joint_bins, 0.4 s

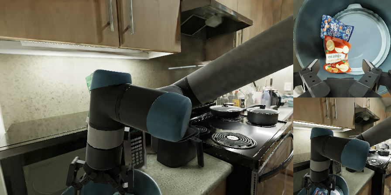R joints -155 -74 102 -130 -87 60, 487 393 168, 16 13 -98, -54 -82 -19, 85. Camera 171 466 450, 81 -57 -14, -58 -81 -5

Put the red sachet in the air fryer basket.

128 128 128 129 128 127 255
